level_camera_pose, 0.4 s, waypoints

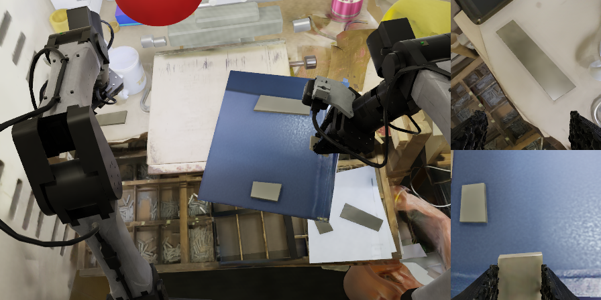R 116 619 379, -60 80 2, 26 17 95, 31. L -338 688 543, -33 91 24, 60 1 80, 56. Camera 816, -7 86 51, 100 8 0
R529655345440580502526517595031 L415672386467591524560501580056

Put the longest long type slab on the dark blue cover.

R516658353454589503525510596000 L405680392461592511529501596056
